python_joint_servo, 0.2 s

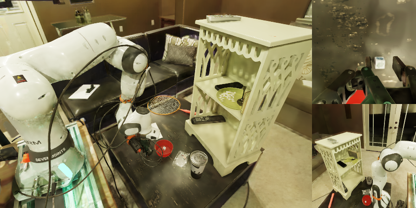R joints 16 77 6 -114 30 193 -16, 377 133 29, -1 1 -100, -8 100 1, 35. Camera 114 -496 895, 40 71 -58, 86 -51 -4
arm.servo_j([0.287, 1.345, 0.106, -1.998, 0.531, 3.367, -0.280])
arm.gripper.move(0.035)

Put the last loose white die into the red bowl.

arm.servo_j([0.309, 1.384, 0.087, -1.948, 0.527, 3.359, -0.281])
